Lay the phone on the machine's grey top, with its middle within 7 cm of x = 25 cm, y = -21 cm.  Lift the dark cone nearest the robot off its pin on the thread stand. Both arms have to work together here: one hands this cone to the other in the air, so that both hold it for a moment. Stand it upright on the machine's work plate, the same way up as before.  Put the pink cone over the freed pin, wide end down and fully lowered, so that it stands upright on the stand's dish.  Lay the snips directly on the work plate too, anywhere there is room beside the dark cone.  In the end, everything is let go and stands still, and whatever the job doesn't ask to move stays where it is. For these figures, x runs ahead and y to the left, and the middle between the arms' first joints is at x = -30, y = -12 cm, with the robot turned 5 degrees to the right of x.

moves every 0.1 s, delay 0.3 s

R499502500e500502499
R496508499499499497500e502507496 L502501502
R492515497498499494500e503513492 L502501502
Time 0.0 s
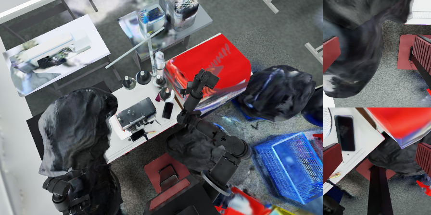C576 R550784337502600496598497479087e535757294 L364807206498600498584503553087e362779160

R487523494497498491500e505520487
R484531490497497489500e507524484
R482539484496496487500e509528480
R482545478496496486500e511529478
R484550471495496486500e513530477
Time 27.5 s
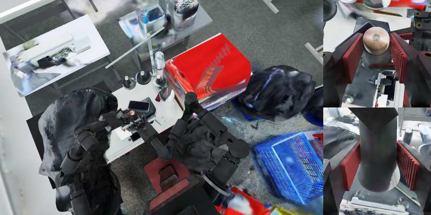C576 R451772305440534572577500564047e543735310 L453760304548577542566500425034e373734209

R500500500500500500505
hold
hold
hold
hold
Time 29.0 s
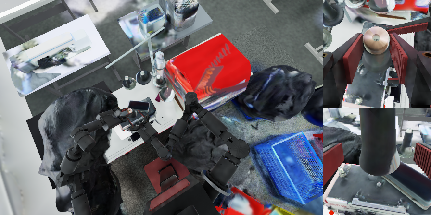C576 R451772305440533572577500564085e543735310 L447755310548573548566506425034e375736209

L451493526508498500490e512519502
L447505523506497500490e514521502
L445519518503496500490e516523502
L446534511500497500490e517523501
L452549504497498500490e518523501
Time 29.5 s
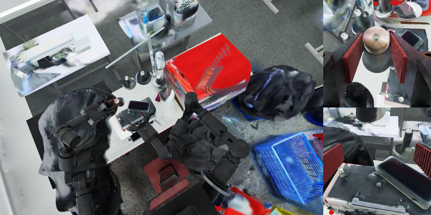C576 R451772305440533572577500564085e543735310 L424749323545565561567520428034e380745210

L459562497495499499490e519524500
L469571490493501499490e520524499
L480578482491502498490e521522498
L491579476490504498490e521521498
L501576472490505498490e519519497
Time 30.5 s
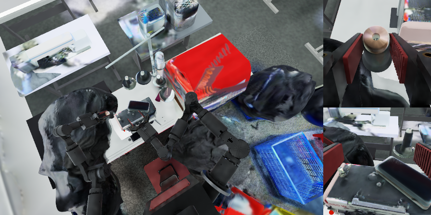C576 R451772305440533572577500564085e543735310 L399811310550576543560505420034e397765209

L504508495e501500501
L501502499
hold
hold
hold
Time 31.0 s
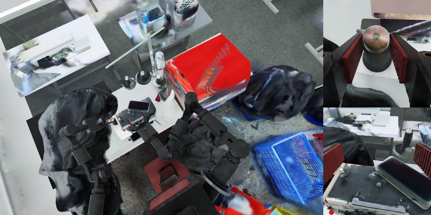C576 R451772305440533572577500564085e543735310 L403822304553576536556500417034e401768209

hold
L500501500
L500502500
L500502500
L500503500
L500502500
L500502500
L500503500
L500502500
L500502500
L500503500
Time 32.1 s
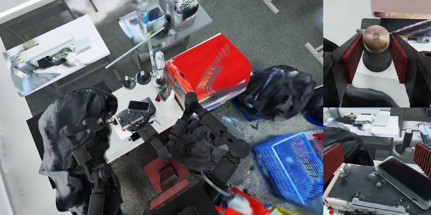C576 R451772305440533572577500564085e543735310 L403823305554576536556500417034e401768209

L500503500
L500500500
L500500500
hold
hold
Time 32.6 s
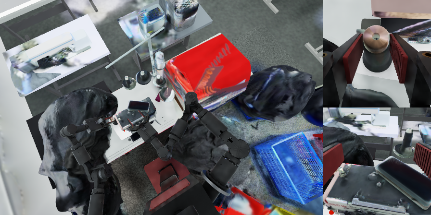C576 R451772305440533572577500564085e543735310 L403823305554576537556500417034e401769208

L500501500500500500524
L500500500500500500524
L500500500500500500521
L500500500500500500506
hold
hold
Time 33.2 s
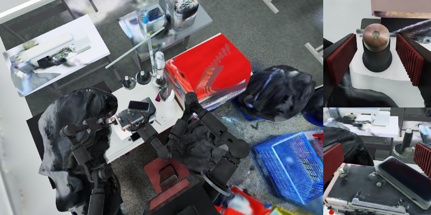C576 R451772305440533572577500564085e543735310 L403823305554576536556500417056e401769208

hold
L498498499
L497496498
L494491495
L491486493
L487479487
L485474482
L482468476
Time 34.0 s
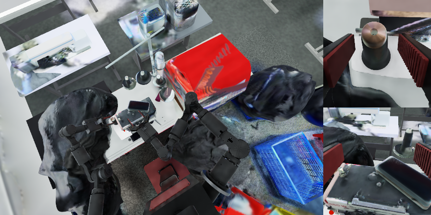C576 R451772305440533572577500564085e543735310 L401821303554576536556499417056e400768208

L482464471
L481462469
L481462469
L481461469
L481461469
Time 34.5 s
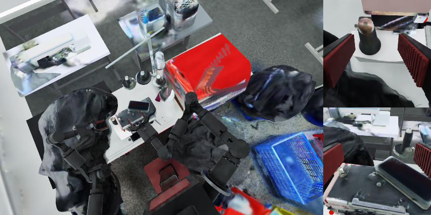C576 R451772305440533572577500564085e543735310 L394806291554576536556499417056e397768208

L482463470
L482465472
L487474481
L492483488
L497493494e492500497
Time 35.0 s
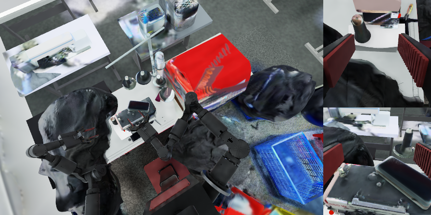C576 R451772305440533572577500564085e543735310 L384786273554576536556499417056e392763209

L499498499e494502496
L499500500
hold
hold
R502503504e502501502
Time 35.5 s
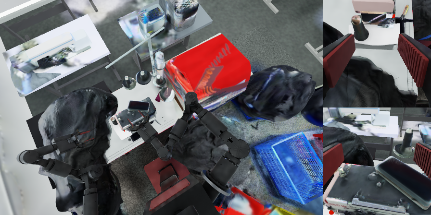C576 R451772305440533572577500564085e544735310 L382781270554576536556500417056e388761209

R510509513500503502500e508505505
R521518526502506505500e515511509
R532527535503507507500e523517513
R542533540504507509500e532520517
R551537540504506510500e538521518
R559539535504503510500e543521518
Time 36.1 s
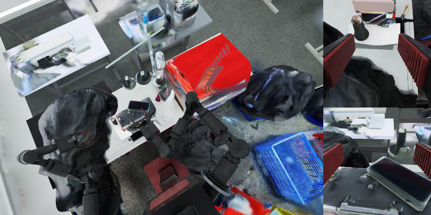C576 R457777314442528577581505559085e550738313 L382781270554576536556500417056e388761209

R564539528502501510500e547520517
R567538519501499510500e548518515
R568536510499496509500e548514512
R566533502497494507500e547510510
R562529496495494506500e544507508
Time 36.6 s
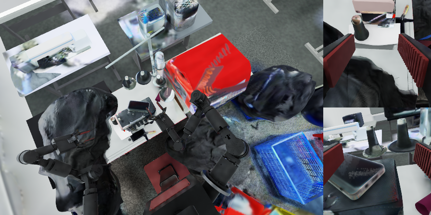C576 R486795330442512581581522555085e569748321 L382781270554576536556500417056e388761209

R556524491493494505500e538505505
R547518488493494504500e531502504
R535513490495496503500e523501502
R521508493497498501500e514501501
R509503497e506499501
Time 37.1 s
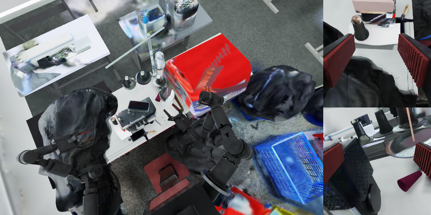C576 R515808328432511572570539560085e588752325 L382781270554576536556500417056e388761209

R503501500
R501500500
hold
hold
R497504503e500500500
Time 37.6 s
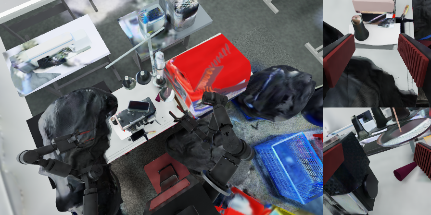C576 R520810326431513571569541560085e593753325 L382781270554576536556500417056e388761209

R490515510500502497500e499503499
R482528521501505493500e497507496
R475539531500508492500e496510494
R473547540497511491500e494513493
R473552546493514491500e493514492
R476552548490515493500e492514491
R479550545487515495500e492513491
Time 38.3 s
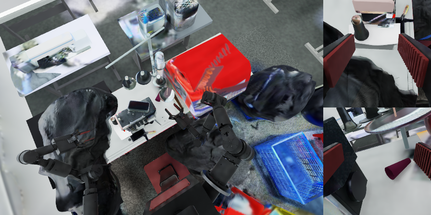C576 R511826338440521577579532552085e592756323 L382781270554576536556500417056e388761209

R482545539485515497500e492512492
R485538530485514499500e492510493
R489528521488510501500e494508494
R493516512493506501500e497505497
R498506505497503500500e498502499
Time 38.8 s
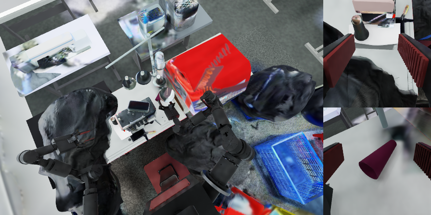C576 R501850359464544582592533523085e588761320 L382781270554576536556500417056e388761209

R499502500
hold
hold
hold
R499501501500500500494
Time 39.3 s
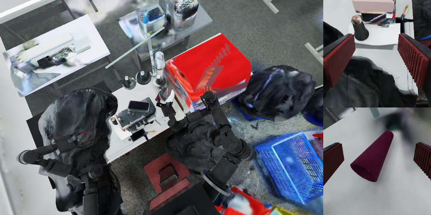C576 R499855362468550581592535515085e587763318 L382781270554576536556500417056e388761209

R499502503500500499494
R498505506499500498495
R496507509499500497500
R495507511
R495508511499500499500
R496508511499500498500
R496507512
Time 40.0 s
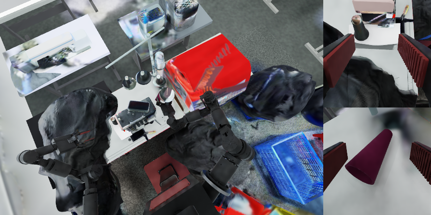C576 R498858365470552580594532515078e586763318 L382781270554576536556500417056e388761209

R496507512
R496508512
R497505507
R497503506
R497504507
